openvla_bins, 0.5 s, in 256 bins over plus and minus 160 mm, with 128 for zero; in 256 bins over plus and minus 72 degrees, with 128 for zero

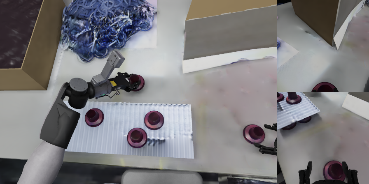R 422 150 718, -56 -17 81, 61 -75 26, 69. L -18 -51 876, 69 -21 69, 59 71 -38, 41. Camera 860, -10 -40 -91

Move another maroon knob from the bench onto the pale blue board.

168 136 125 128 130 131 255 128 128 130 128 128 128 0
